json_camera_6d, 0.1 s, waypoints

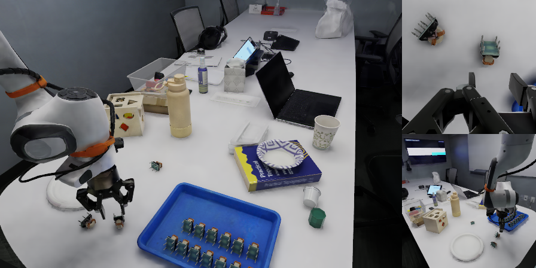R -233 207 707, 3 84 55, 96 -17 21, 46. Camera 641, -4 -83 -56
{"arm": {"position": [-0.233, 0.207, 0.707], "rotation": [-0.265, -0.524, 0.810, 0.964, -0.168, 0.207], "gripper": 0.046}}

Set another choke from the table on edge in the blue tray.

{"arm": {"position": [-0.231, 0.209, 0.710], "rotation": [-0.233, -0.541, 0.808, 0.972, -0.159, 0.174], "gripper": 0.046}}
